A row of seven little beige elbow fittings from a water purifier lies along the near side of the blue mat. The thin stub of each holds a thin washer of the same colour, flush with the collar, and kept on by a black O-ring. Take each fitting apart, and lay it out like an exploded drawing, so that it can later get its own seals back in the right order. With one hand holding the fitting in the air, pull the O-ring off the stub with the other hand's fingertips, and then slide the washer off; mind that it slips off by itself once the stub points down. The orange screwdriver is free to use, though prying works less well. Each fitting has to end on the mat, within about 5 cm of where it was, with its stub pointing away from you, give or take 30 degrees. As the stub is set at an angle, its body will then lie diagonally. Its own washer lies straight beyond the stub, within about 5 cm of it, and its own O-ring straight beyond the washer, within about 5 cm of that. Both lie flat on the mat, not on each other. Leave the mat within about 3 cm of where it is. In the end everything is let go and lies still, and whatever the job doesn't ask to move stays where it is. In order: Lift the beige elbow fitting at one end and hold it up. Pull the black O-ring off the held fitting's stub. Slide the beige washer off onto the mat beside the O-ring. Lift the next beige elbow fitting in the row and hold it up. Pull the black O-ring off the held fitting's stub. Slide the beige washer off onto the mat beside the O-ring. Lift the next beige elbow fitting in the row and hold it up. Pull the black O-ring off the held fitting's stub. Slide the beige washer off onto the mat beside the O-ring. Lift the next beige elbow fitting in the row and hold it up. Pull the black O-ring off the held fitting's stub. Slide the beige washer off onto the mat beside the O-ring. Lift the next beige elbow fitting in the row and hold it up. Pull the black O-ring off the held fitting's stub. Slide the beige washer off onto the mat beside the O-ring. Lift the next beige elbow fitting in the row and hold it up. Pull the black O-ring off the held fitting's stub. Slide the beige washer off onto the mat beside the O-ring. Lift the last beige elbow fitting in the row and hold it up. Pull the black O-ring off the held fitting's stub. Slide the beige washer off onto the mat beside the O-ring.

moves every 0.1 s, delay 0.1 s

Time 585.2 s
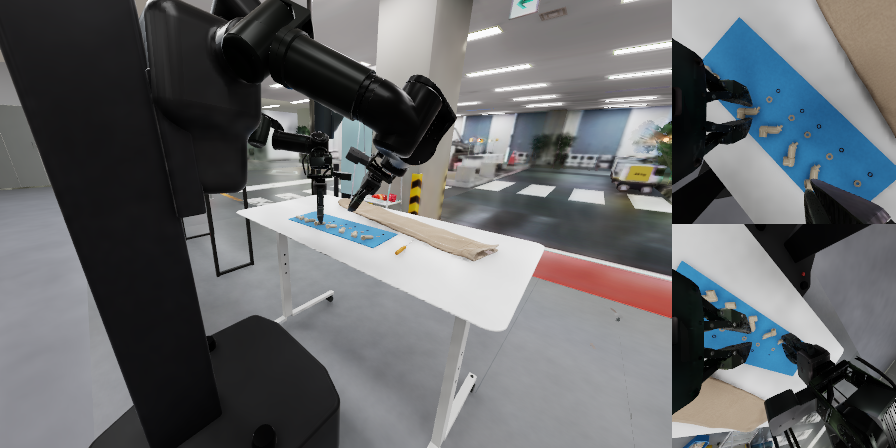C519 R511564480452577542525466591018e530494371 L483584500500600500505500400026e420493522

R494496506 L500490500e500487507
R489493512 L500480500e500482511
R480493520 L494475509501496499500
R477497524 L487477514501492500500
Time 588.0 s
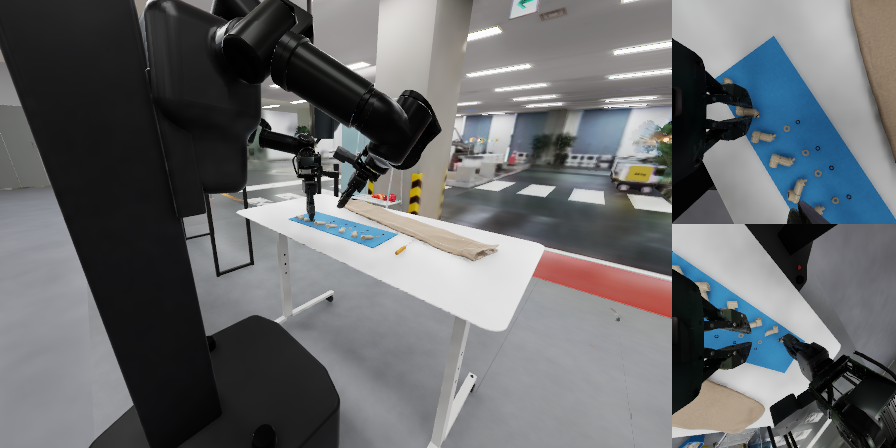C519 R501564491452577543525466590018e529498379 L471585511500600500526500403015e404492530

hold
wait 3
L501491498
L501482498
L501475502494503494490
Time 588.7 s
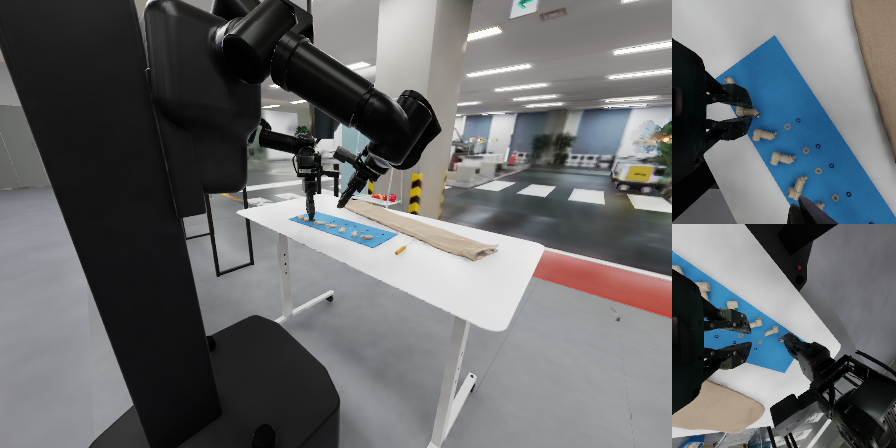C519 R501564491452577543525466590018e529498379 L471583509500600500526500403015e403491530

L500473506489505489490
R492496510 L499472516483506482490
R484493520 L499474517477508477490
R470488534 L494482526475508474490e438488507
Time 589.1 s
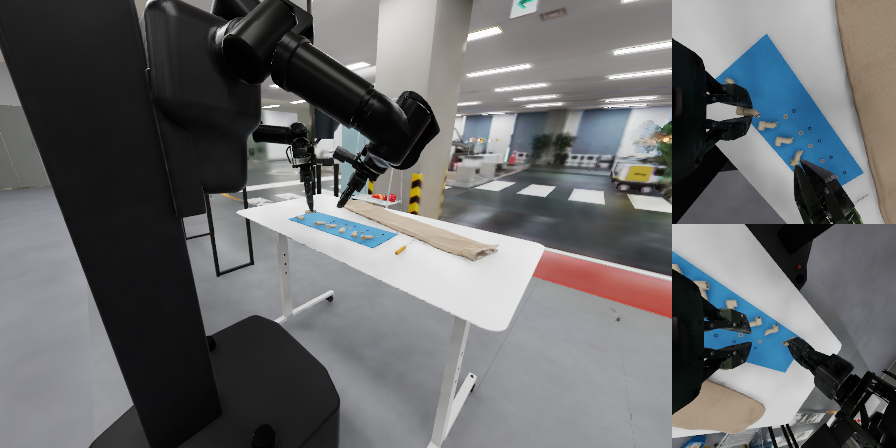C519 R500564493452577542526466591018e528499381 L472573510516597480516478404015e394488533

R464486542 L495486527475508472490e441488503
R474489528 L491489524479509476490e450489501
R474493529 L487491526477511471490e453495497
R469498539 L484495526474512467490e463507492
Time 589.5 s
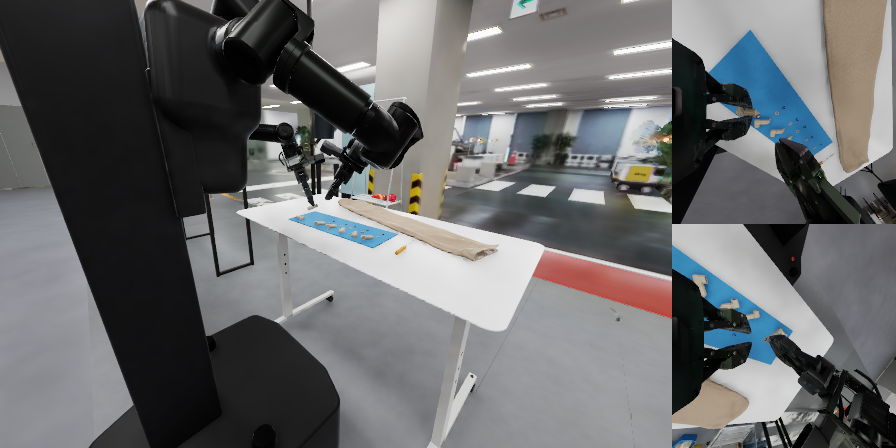C519 R489560506452577543525466590018e525502393 L475570516539581457501453412015e380486534

R461501540e478514542 L480502523477511471490e477515490
R471510530e479513532 L477507518481509476490e491521489
R482515517 L481511511490505488490
R488513510 L492509503
